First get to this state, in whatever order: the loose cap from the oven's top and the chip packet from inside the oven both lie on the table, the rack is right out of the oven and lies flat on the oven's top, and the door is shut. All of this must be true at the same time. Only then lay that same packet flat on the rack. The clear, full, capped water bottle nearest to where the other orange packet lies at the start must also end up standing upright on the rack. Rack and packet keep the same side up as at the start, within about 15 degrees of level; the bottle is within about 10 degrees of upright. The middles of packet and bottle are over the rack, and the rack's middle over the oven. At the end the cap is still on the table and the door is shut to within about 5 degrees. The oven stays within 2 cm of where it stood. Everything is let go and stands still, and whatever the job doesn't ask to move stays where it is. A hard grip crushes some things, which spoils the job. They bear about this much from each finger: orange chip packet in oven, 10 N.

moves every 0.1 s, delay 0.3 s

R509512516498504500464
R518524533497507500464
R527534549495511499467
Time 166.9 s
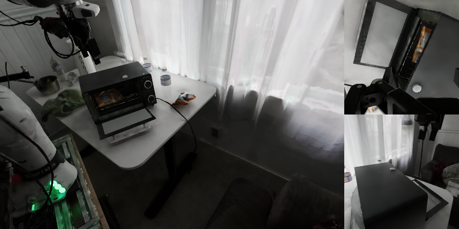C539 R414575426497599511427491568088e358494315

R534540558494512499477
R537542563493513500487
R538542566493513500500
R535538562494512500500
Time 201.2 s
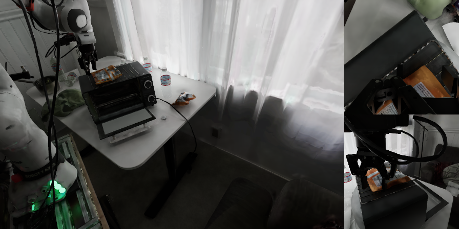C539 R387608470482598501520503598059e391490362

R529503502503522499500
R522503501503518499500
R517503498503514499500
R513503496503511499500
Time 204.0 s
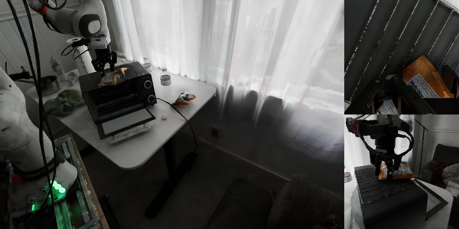C539 R408610467486598510556500583059e391489358

hold
hold
hold
hold
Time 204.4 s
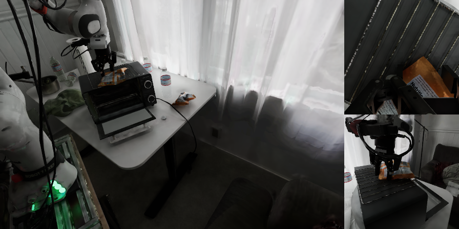C539 R408610467486598510556500583059e391489359

hold
hold
hold
hold
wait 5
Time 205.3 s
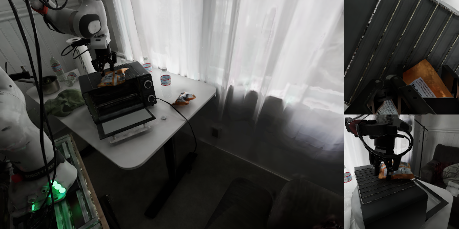C539 R408610468485598510556500583059e392489359

hold
R499481500
R498461501
R502448495499502502500
R507440487499503504500
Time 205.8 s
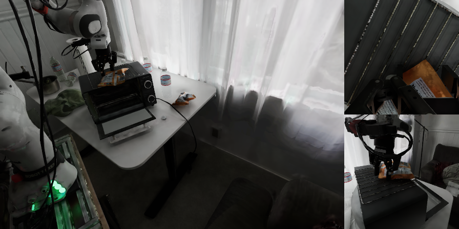C539 R408609468485598511556500583059e391489358

R515452475500510512500
R521467466501516519500
R525483461502520524500
R527494460502521525500
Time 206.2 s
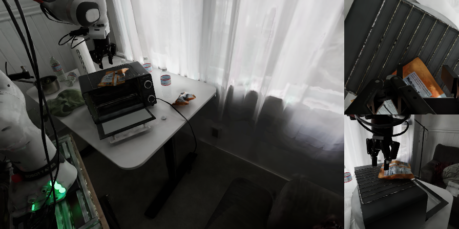C539 R409595468480597512560503580059e387488355

R524499459501521526500
R521500460501522526500
R519499461501522527500
R519498462502522527500
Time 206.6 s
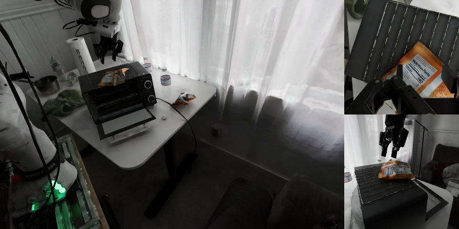C539 R418590459458588522573518566059e386487350

R519497462502522527500
R518497463502522527500
R518498465502522528500
R518499466502522529500
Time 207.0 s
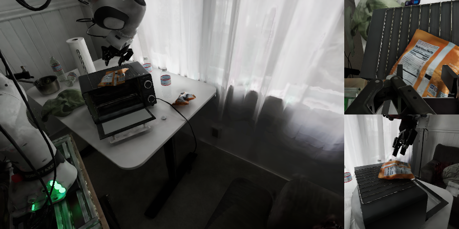C539 R425590450442573536578538550059e389487349

R519499467502522529500
R520500467501522530500
R520500467501523531500
R520500468501524533500
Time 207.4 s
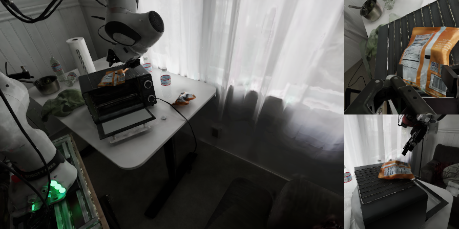C539 R433588440434554553575557534059e394487347

R518503471502522534500
R515506474503520535500
R510512482504516535500
R506517488505512534500
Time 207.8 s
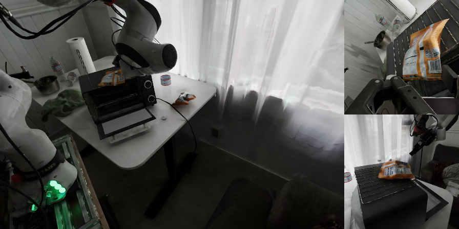C539 R440588431436532570561576521059e402489346

R499524496507507534500
R495530502509504533500
R494532507511501531500
R495533509512499529500
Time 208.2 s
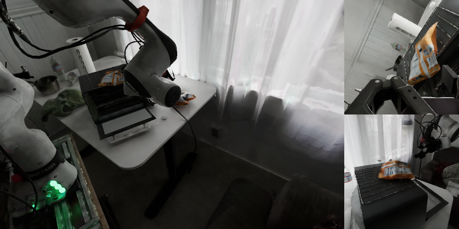C539 R444593426441508580538591519059e416494346

R497527508511499523500
R499521507509499519500
R501510505506499512500
R502501503504499507500
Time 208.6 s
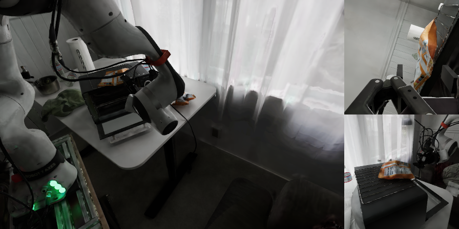C539 R441602428443484581513595527059e433504350

R502495501503498504500
R501492500502498502500
R499492500
R498493499
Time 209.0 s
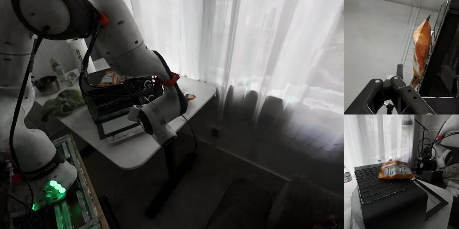C539 R441607429445476580504595532059e442513352

R497495498
R497497497
R497498497
R497499497
